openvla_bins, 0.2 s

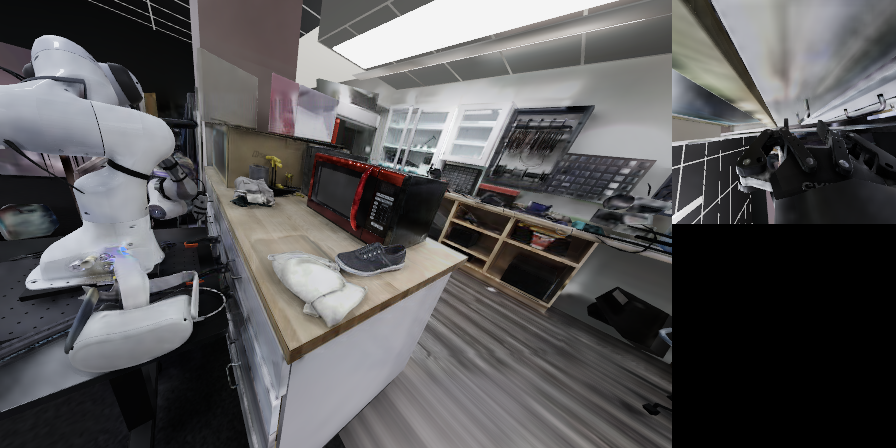R -793 -148 1129, -7 -29 95, -33 91 25, 55. Camera 317, 19 -91 -36

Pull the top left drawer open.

128 126 136 129 128 128 163
